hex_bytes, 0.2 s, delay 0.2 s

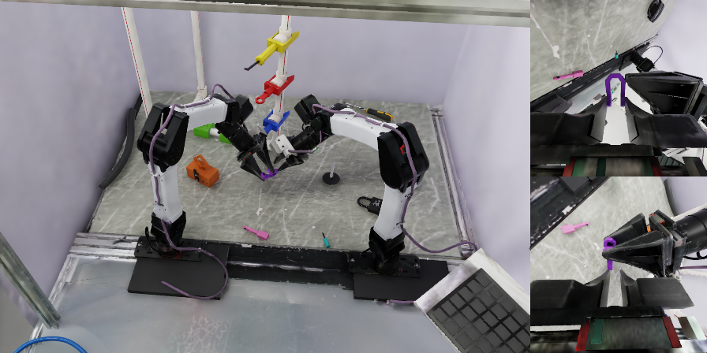R 33 1000 962, -75 64 -16, -53 -43 73, 21. L -3 999 933, 68 65 -35, 72 -67 18, 33. Camera 1165, -1 74 68, 100 1 0

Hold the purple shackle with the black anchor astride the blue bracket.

7FC8038037FA7FB7FCC3580A8067EF7F881281EFFF
